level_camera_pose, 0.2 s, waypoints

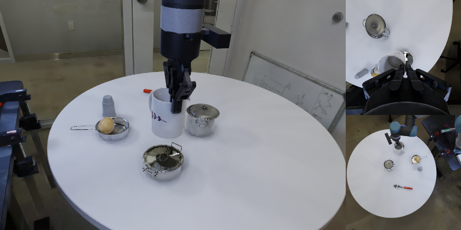R 21 242 447, 0 100 1, 33 1 -94, 5. Camera 428, 3 52 86, 100 -6 0
R505561362500600501533501406005

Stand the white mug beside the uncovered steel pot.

R488565352500600501533501406000
